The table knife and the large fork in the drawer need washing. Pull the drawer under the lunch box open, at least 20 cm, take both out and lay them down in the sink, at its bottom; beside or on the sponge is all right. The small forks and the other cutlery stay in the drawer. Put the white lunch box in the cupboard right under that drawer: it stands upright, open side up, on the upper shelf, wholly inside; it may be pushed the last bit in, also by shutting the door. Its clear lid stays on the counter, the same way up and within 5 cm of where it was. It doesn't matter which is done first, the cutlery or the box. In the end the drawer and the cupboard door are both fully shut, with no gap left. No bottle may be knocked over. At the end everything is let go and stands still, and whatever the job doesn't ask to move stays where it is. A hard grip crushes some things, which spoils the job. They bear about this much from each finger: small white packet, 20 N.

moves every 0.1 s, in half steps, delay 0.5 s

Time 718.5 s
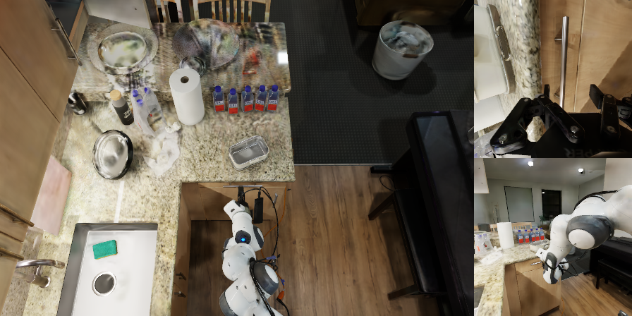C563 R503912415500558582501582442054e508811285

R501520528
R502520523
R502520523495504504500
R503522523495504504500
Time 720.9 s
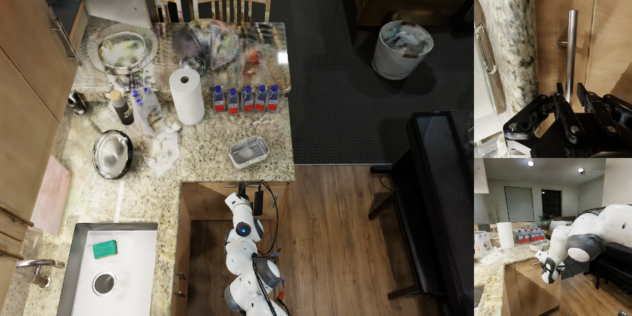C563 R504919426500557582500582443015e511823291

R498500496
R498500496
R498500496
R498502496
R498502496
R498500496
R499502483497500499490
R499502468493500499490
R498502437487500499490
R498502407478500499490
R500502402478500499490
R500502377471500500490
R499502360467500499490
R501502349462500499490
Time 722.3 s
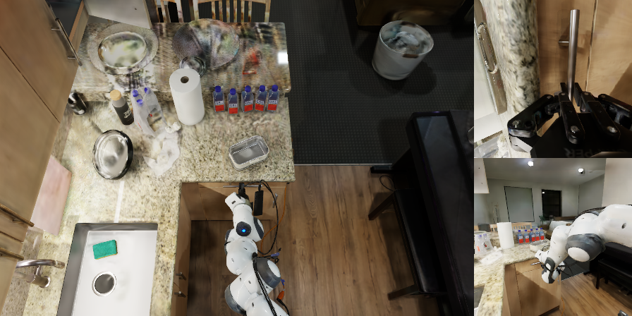C563 R504919426500557582500582443013e511822291

R500502338460500498490
R501502333457500497490
R501502335459500496490
R500502338461498496490
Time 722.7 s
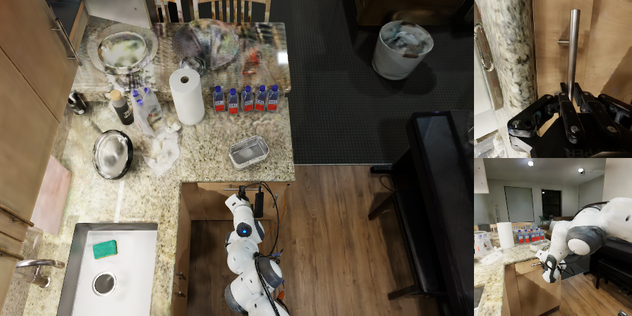C563 R504919420499562578500578438013e512815290

R500502342463498497490
R500500347468498497490
R500500347475498498490
R501500344479498498490
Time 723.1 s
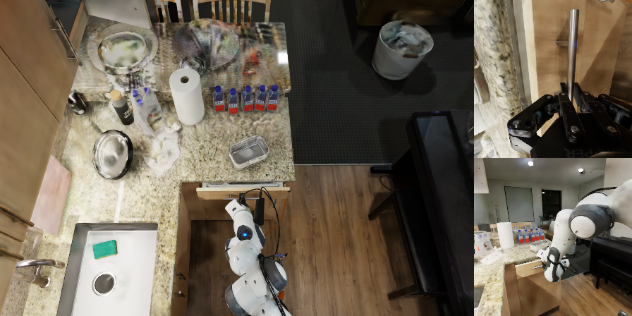C563 R504919404499573568499568427013e514802286

R500500347484498498490
R501500344488498499490
R500500347493498499490
R501500355495500498490
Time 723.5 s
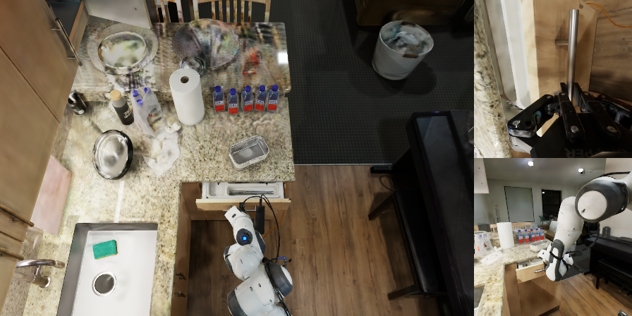C563 R504919390500581559499559419013e515791281

R499500380
R500498393
R500498406
R500498417
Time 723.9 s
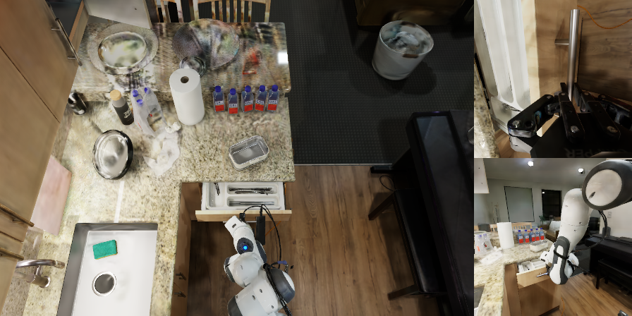C563 R505919375499584555500555416013e515785275

R499498424
R500498430
R500498436
R499498439
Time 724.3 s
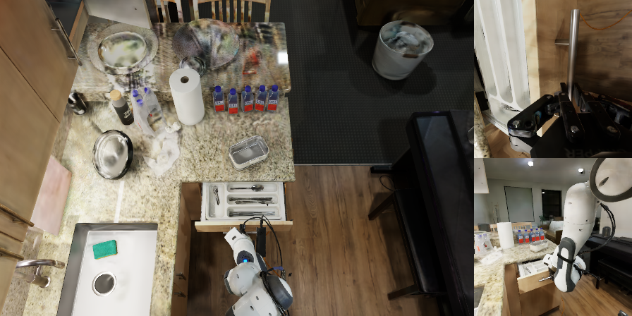C563 R505919363500584554500554416013e513781269

R498498442
R499498444
R500498445
R500498450
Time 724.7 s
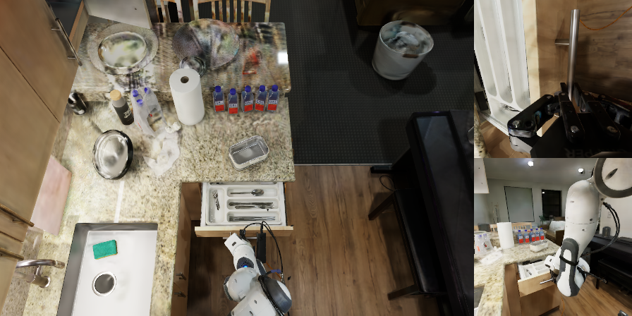C563 R505919357500584554500554416012e513780267

R500498456
R500498461
R499498463
R500498465
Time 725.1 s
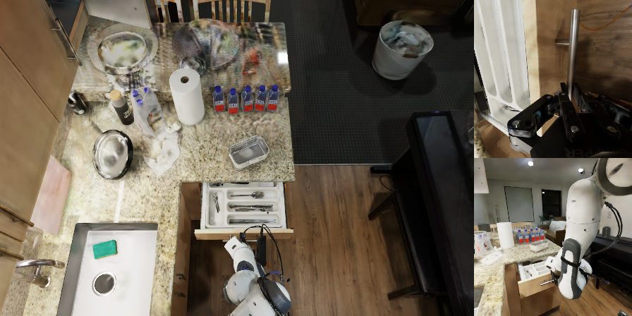C563 R505919354500584554500554416012e512779265

R500498465
R500498465
R500498465
R500498465498500501514
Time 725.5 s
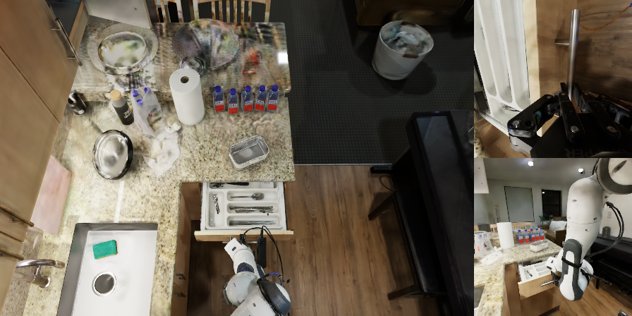C563 R505919353500584554501554416012e512779265

R500498465498500501513
R500498465498500501513
R503494472500502500505
R506492480
R507492482
R506492484
R506494489
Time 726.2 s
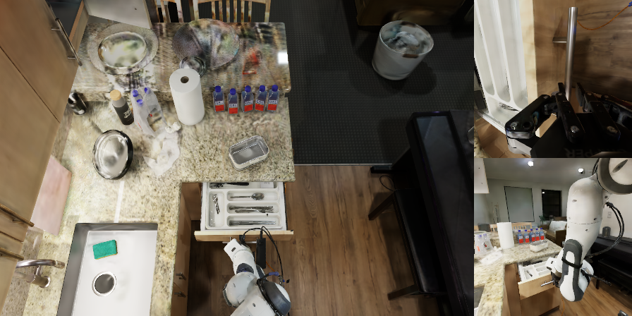C563 R504920351499585553501553415026e512779264

R507494497
R508496503
R508496508
R506498508
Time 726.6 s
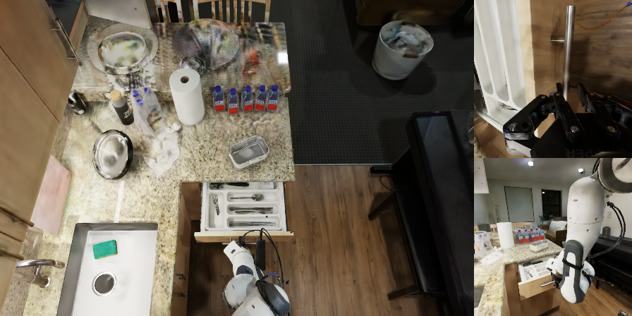C563 R504920349499585553501553415026e511778263

R504500509
R503478497500500500489
R501454482500500500489
R505418478488500499492
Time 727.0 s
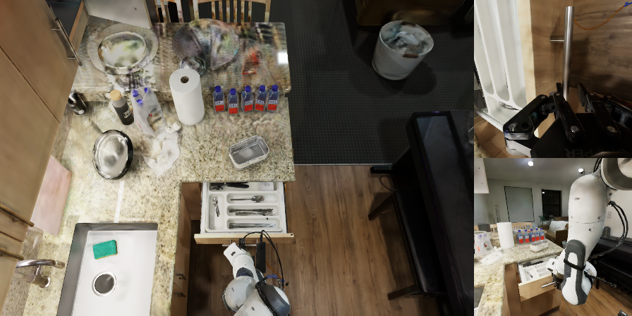C563 R504919348499585553501553415026e511777262

R508390474473498499500
R514384502459496501500
R518388531450494505500
R522420560454492505500
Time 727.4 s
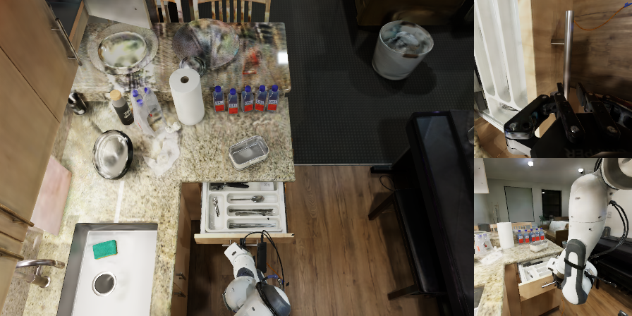C563 R505917348500584554499554416014e513775259

R524446588463492505500
R526468602472492501500
R524490609475492498500
R519504612477492497500
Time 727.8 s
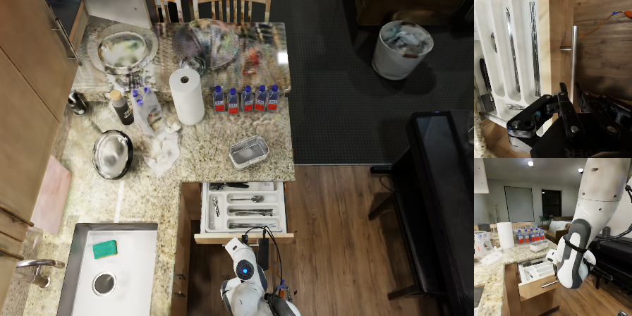C563 R508904347503591541498541409014e521766252

R516514615479492496500
R518522619480492494500
R519526621478492495500
R519528621478492495500
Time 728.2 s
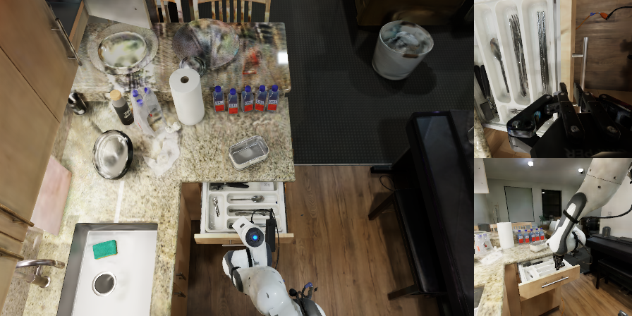C563 R514896357499597524497524403014e531762255

R519540616481494496500
R517548606483494497500
R512554591486494498500
R506552574488492499500
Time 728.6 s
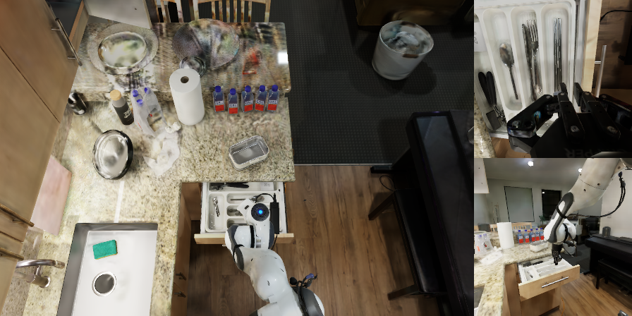C563 R517896370498599513497513401014e530767264

R504552557490492498500
R500550544493492499500
R498548534496494500500
R497544528496494500500
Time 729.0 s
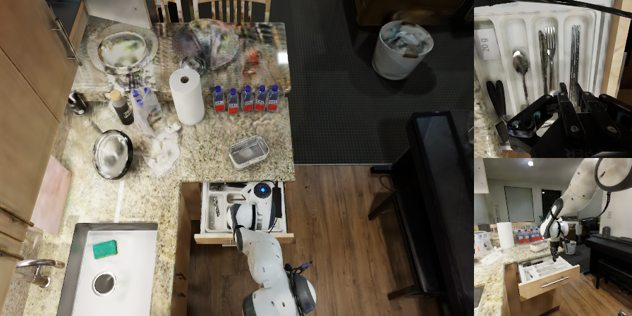C563 R521898383499600505497505400014e527775275

R498540525496494500500
R500536524496494502500
R502536523496494502500
R501536522496494502500
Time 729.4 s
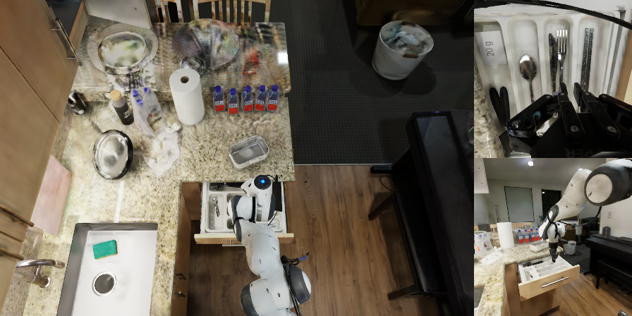C563 R522903388500600502498502400014e526782281

R500532520496494502500
R498526516496494502500
R498522514496494502500
R498520514496494502500
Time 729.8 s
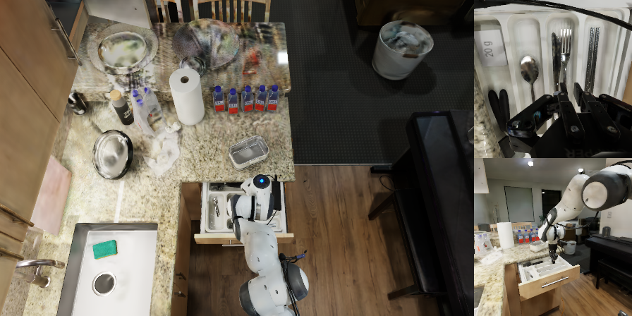C563 R522906389500600501498501400014e525785283

R499520512496494502500
R499520512496494502500
R500518511
R500514509
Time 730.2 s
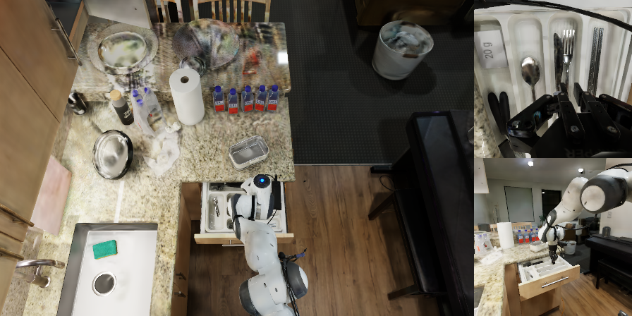C563 R522908390501600501498501400014e525786284

R499506507
R499500503
R497496499
R498496496
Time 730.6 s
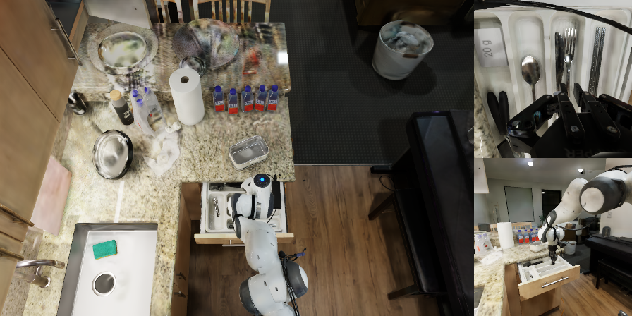C563 R522909391500600500500500400014e525788285

R500496496
R500498496
R500498496
R500498496
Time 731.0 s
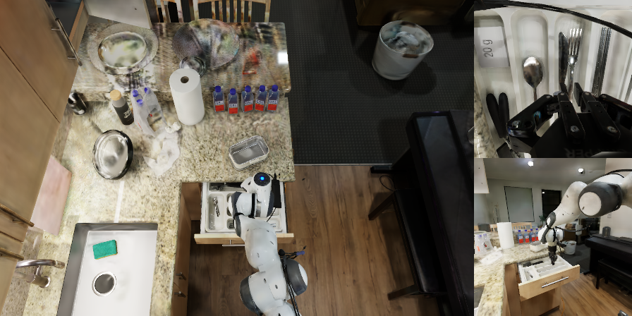C563 R522911392500600500501500400014e526789287

R500498496
R500498496
R500498496
R500498496
R500498496
R500498496
R500498496
R500498496
R500496496
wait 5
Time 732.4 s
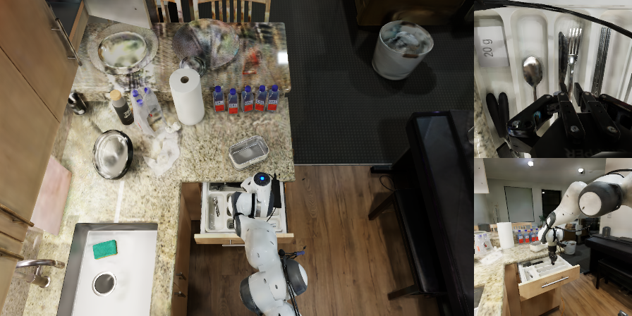C563 R522911392500600499501499400014e526789287

R502502504
R502512504
R502520504
R503536503
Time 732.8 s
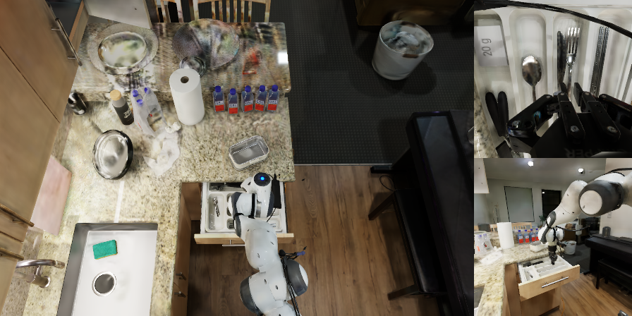C563 R522910391499600499501499400014e526789286

R502550505
R502546510
R501542508
R502534505
R500526500
R500522496
R499516498
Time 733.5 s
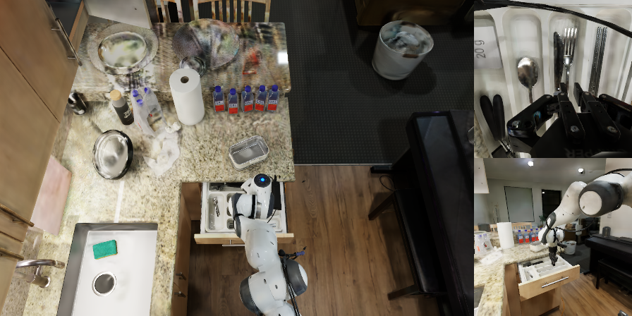C563 R522913389500600498500498400014e525789287

R499514498
R499516498
R498518496
R498524496
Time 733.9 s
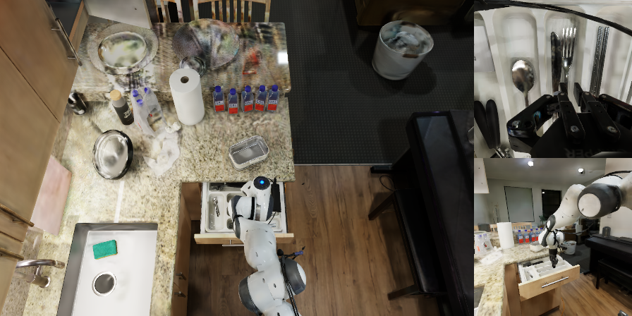C563 R523917389500600498500498400014e525790287

R498528496
R498526496
R499530498
R499532498
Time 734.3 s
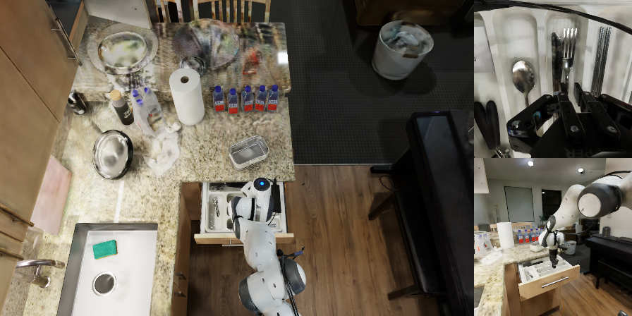C563 R523917389500600499500499400014e525790287

R499532498
R499530498
R499526498
R500524500
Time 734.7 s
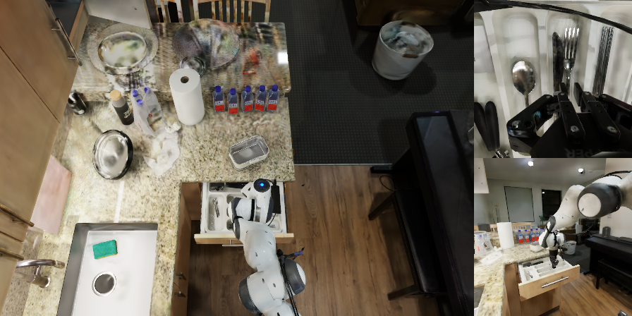C563 R523918388500600499500499400014e525791287

R500522500
R502520499
R502516499
R501510502
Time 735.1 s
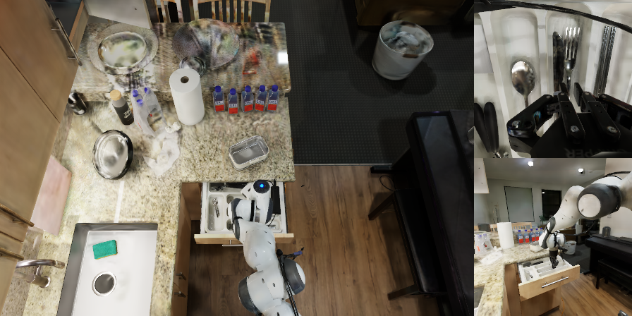C563 R522919388500600500500500400014e524791287

R501502502
hold
hold
hold
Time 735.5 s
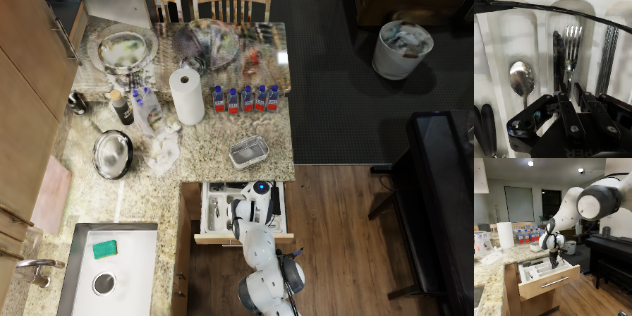C563 R522922387500600500500500400014e524792288

hold
R499498503500500500486
R499498503500500500486
R499498503500500500488
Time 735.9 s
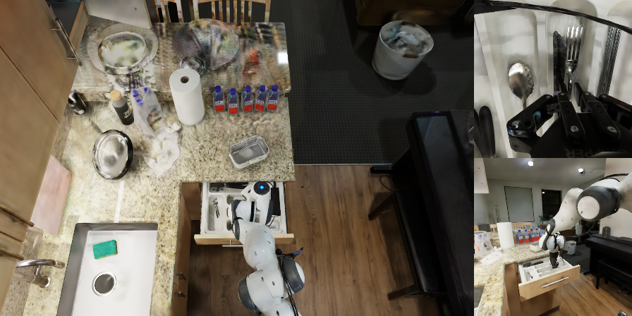C563 R523922387500600500501500400014e524792288

R499498503500500500490
R499498503500500500490
R499498503500500500490
hold
hold
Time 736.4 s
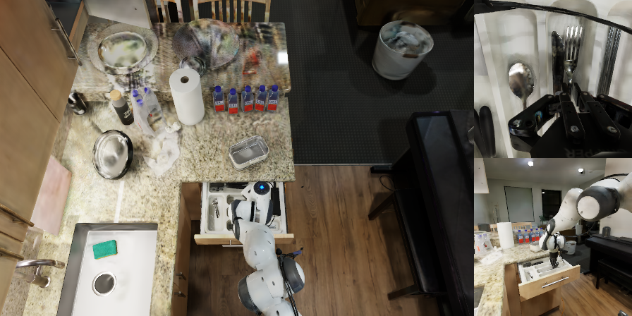C563 R523922387500600500501500400010e524792288

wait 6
R501486502
R503474501
R500430504
R499386507
R489348500
R478324490
R471320478
R468324473
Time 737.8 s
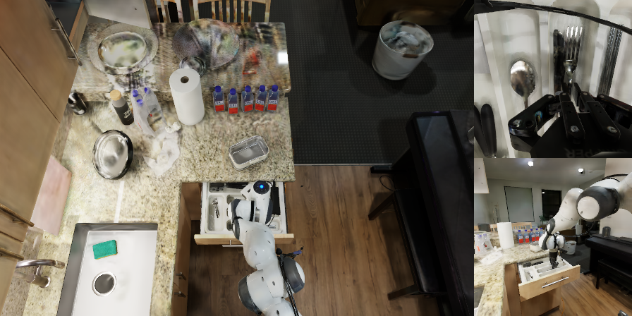C563 R522921388499600500501500400010e525791287

R479378472500506496490
R492430477500506496490
R504476481500506496490
R512500482499506494490
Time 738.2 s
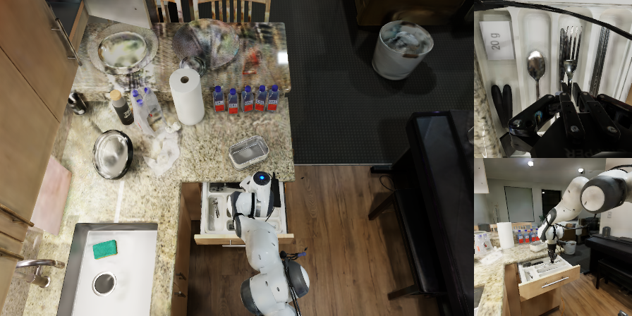C563 R519899391498600500503500400010e527784283

R514504483499506494490
R511502486499506494490
R508498488500504496490
R503496492
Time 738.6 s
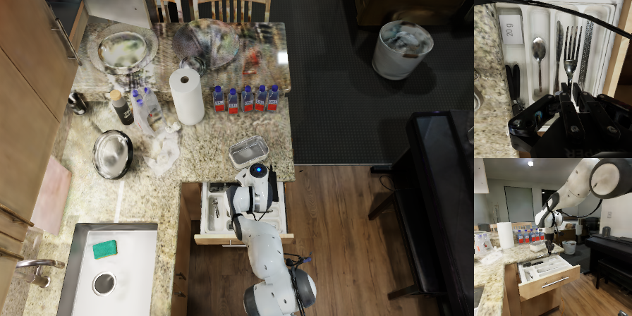C563 R515884390497600500503501400010e529777278

R500494496
R499494498
R500494500
R500496500
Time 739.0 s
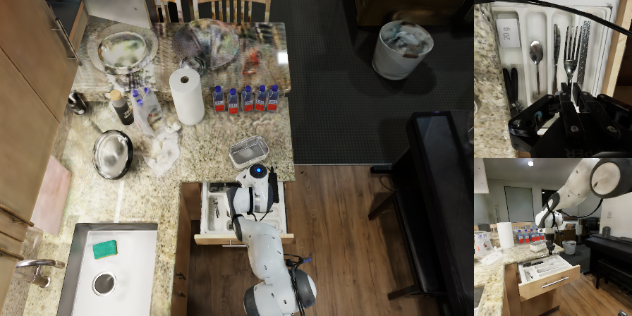C563 R516885388499600499501499400010e528777277

hold
hold
hold
hold
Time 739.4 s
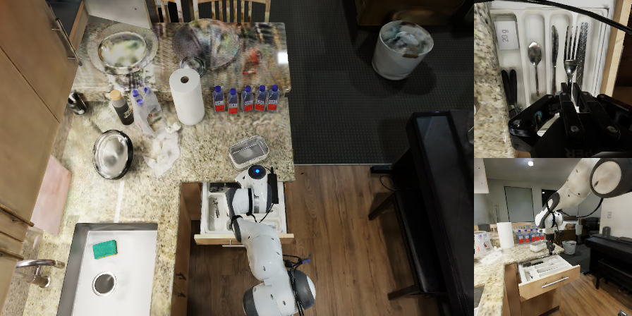C563 R516885388500600499500499400010e528776276

hold
hold
R460504498502488499490e491504500
R358512482504462498490e466516493
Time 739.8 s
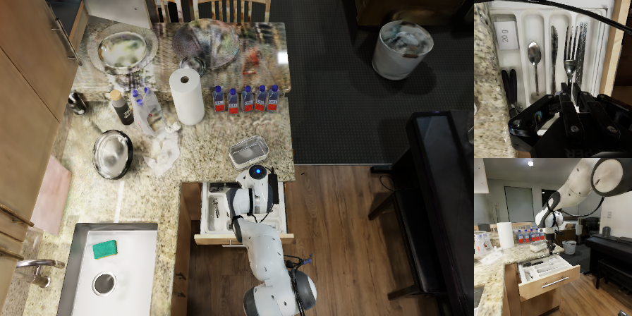C563 R516884387500600500500500400010e528776276

R211522445505422498490e430530481
R241518449505430498490e435530483
R144524398509404500490e409546473
R260524432506430499490e433542486
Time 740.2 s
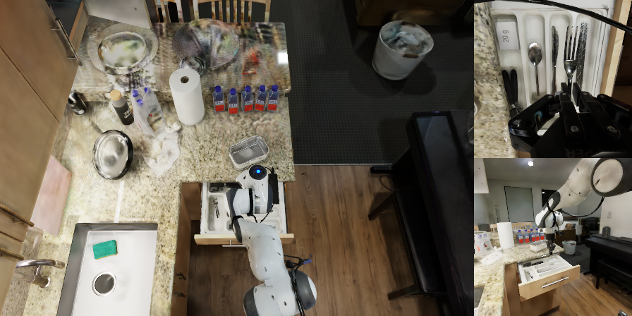C563 R516884388500600500501500400010e527776275

R167528361508402503490e414558475
R269524403505428502490e435550487
R175522309508400508490e415562466
R273520362507428506490e435552476
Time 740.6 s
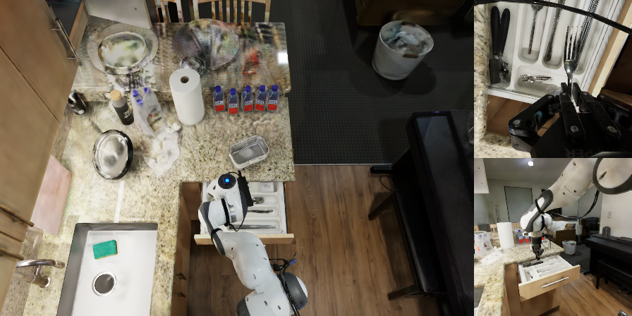C563 R475886376499600503535503406010e520777271

R211512272508406512490e421560456
R303514342506434508490e444550472
R274504276506420513490e436556459
R350508354504444509490e453548477
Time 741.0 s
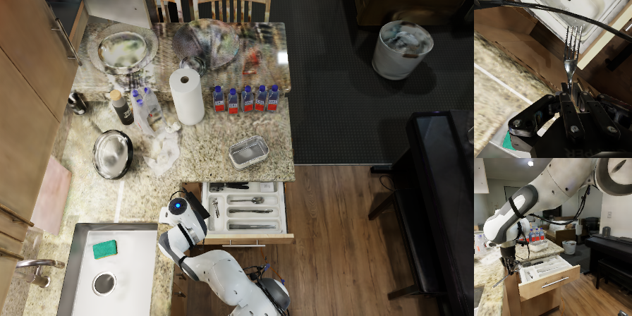C563 R431887353495600506570508429010e510781265

R346502325503440512490e452550471
R381504360500452511490e460546478
R420510413499466507490e469542490
R457516471499482503490
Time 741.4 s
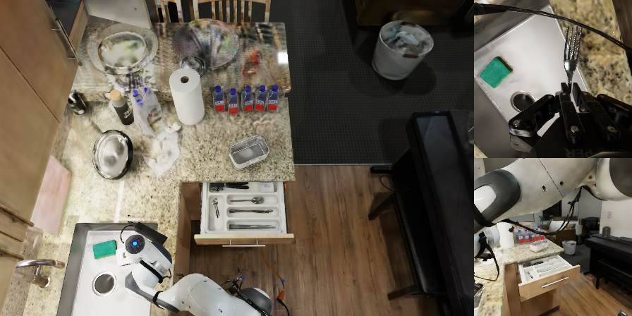C563 R393886318487599506592515463010e501785257

R484522514500492500490
R493522529
R496522526
R495522522
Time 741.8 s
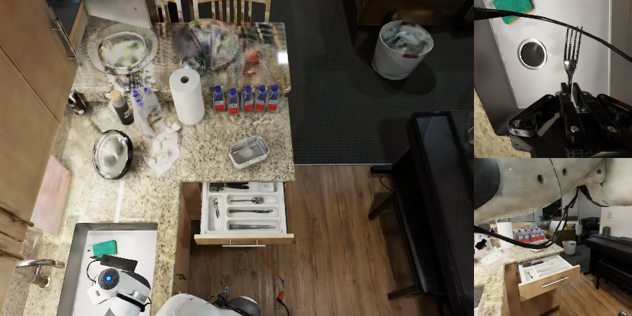C563 R373883290479598503597521488010e497788251

R496520515
R497514508
R498506501
R500498496
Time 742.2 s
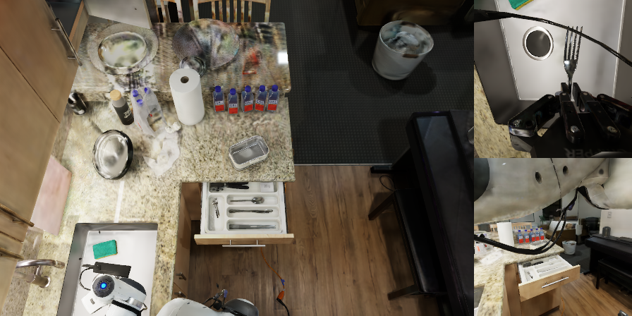C563 R372883290479598503597521491010e495790251

R503494492
R505494491
R506496493
R506498493
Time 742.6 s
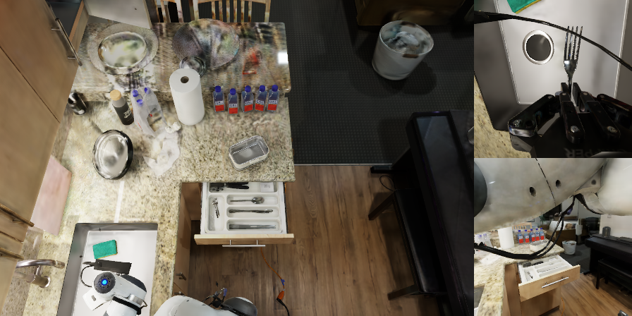C563 R371886293479598503597521492010e494792252

R504498494
R504498494
R503498497
R504498498
